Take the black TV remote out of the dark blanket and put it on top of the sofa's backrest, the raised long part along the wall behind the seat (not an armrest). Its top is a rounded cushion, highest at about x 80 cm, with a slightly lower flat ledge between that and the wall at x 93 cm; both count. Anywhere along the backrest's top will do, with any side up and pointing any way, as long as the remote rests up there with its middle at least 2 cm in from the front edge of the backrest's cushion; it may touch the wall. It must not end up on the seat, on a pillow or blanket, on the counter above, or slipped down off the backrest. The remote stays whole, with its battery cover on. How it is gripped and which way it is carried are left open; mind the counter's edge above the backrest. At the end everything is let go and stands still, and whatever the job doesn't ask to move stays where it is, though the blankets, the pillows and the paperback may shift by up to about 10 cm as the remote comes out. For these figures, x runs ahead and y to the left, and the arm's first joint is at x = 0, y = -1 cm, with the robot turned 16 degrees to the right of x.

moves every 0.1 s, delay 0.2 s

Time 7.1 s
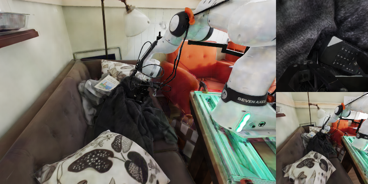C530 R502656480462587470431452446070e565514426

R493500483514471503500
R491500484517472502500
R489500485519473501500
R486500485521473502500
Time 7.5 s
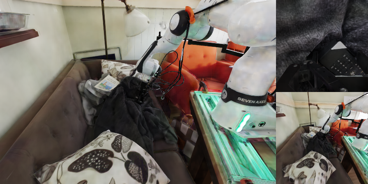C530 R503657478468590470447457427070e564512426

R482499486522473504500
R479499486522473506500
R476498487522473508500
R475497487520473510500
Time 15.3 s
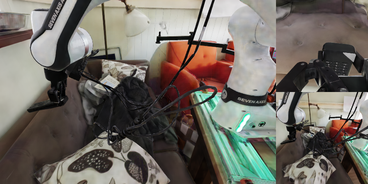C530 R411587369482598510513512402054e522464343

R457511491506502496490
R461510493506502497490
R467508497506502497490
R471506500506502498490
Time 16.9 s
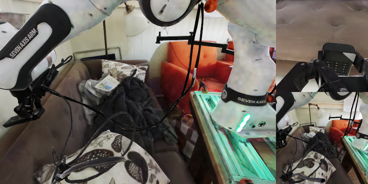C530 R393593362487598516513518402054e513487341

R501501498
R501501497
R501501497
R501500497
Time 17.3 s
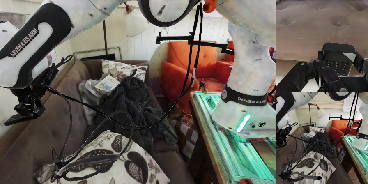C530 R393593363487598517512518402054e513487341

R500500498
hold
hold
hold
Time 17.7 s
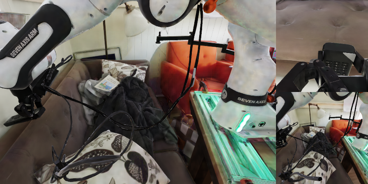C530 R393593362488598516513518402054e513488341

R498501499
R496503499
R494505498500499499490
R493508499
R494509500
R495509502
R496509503
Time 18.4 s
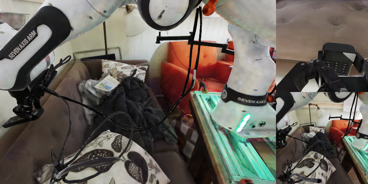C530 R392594361488598516514518403054e512490341

R497508504
R498508503
R498507503
R499507503
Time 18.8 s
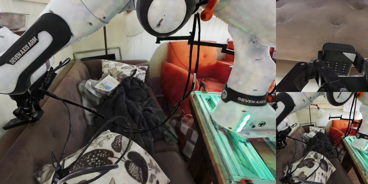C530 R392597361488598517514518403054e512492341

R498507502
R498508502
R498508502
R499509502
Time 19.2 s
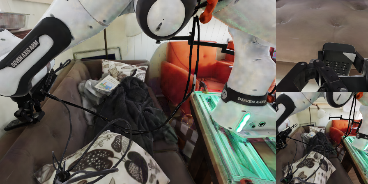C530 R392598361488598517514518403054e511494342

R500511503
R500513503
R500514503
R501516503
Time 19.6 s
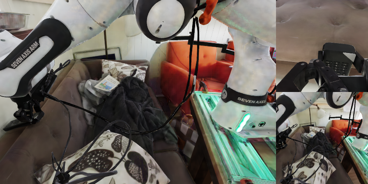C530 R391598361488598517514519403054e511494342

R502518503
R502517503
R500500500500500500490
hold
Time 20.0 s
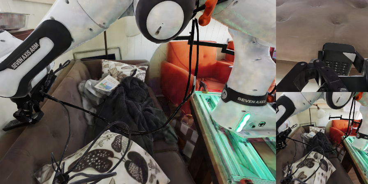C530 R390599361487598517514519403054e511495342

hold
hold
R500500500499500500520
R500500500499500500520
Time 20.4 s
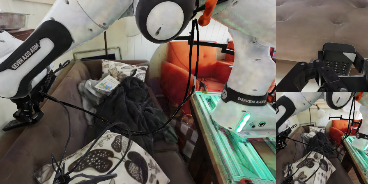C530 R390599361487598517514519403054e511495342

R500500500499500500520
R500500501500500500513
hold
hold
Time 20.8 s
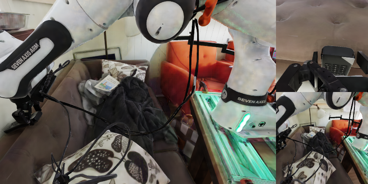C530 R390599361487598517514519403074e511495342

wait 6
R502495499
R503490498499500501500
R507483498499500502500
R511477498499500503500
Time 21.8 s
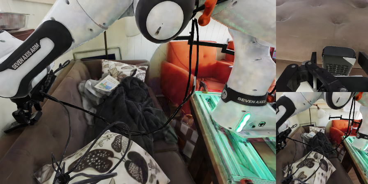C530 R390598361487598517514519403074e511494342

R520473500499500503500
R527471500499500503500
R534470501499500503500
R539471502500499503500
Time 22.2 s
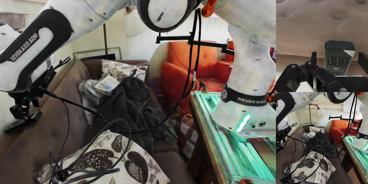C530 R390592361483597516512519403074e513487341

R543472504500499503500
R546473505500499503500
R548474508500499503500
R548474510500498503500
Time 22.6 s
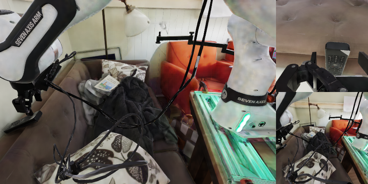C530 R396584361479596516511518402074e518473339

R545476510500498503500
R541479509
R535483508
R529487507501499502500
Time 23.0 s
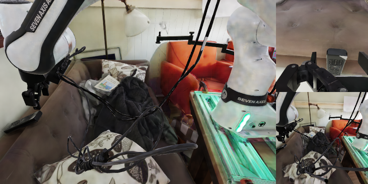C530 R405578363476596515511518402074e523462339

R521491506
R516494505
R512496505
R509497505
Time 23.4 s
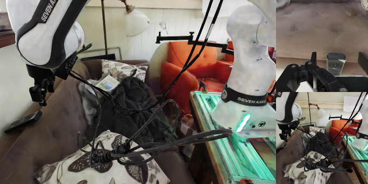C530 R410576363475596514511518402074e527456339

R507496506
R507496506
R506496505
R505497502
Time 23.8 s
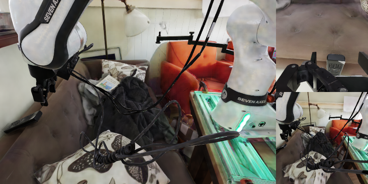C530 R411576363474595515511519402074e528455339

R503498500
hold
hold
hold
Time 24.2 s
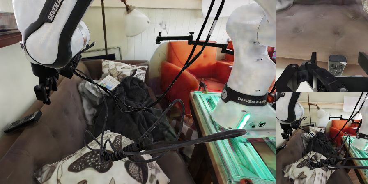C530 R413574364474595516511519403074e529454338

R498501500
R498501500
R498501500
R498501500
R498501500
R498501500
R498501500
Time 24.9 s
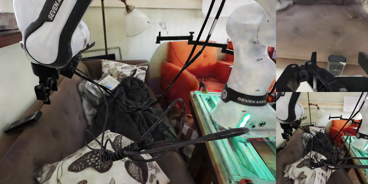C530 R413574364474595516511519402074e529454338

R498501500
R498501500
R498501500
R498501500
R498501500
R498501500
R498501500
R498501500
R498501500
R499501500
R499501501
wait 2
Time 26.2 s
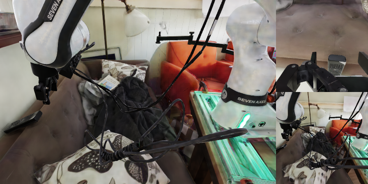C530 R412575364474595516511519402074e529454338

hold
hold
hold
hold
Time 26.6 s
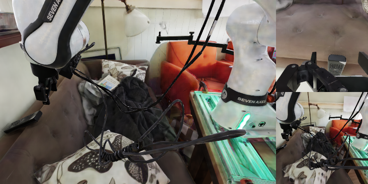C530 R412575364474595516511519402074e529454338

done
